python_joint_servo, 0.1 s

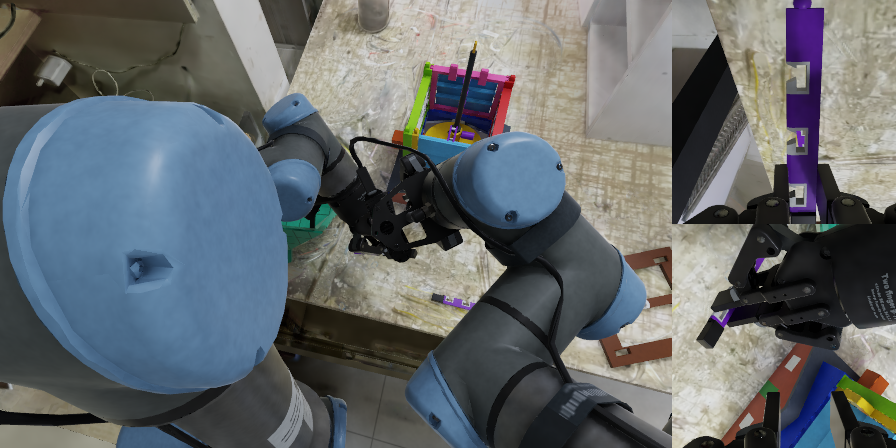R joints -32 -82 -136 -29 83 -73, 377 32 291, 32 27 -91, 71 57 42, 27. L joints -79 -104 -132 -59 62 -67, 356 65 142, -28 -53 -80, 96 -17 -22, 16. Camera 91 7 885, 36 21 -91, 23 -96 -13
right.servo_j([-0.557, -1.426, -2.370, -0.507, 1.445, -1.274])
right.gripper.move(0.027)
left.servo_j([-1.380, -1.817, -2.306, -1.026, 1.083, -1.171])
left.gripper.move(0.016)

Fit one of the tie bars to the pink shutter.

right.servo_j([-0.547, -1.434, -2.368, -0.502, 1.440, -1.265])
left.servo_j([-1.352, -1.853, -2.220, -1.201, 1.057, -1.026])
left.gripper.move(0.000)
